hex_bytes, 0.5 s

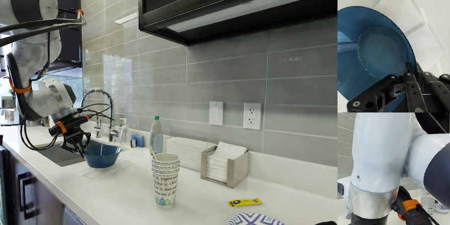R -377 263 830, 32 93 18, -83 37 -41, 4. Camera 341, 0 9 100, 100 -1 0

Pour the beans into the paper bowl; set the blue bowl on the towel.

7E684B8B58138047EEFFF
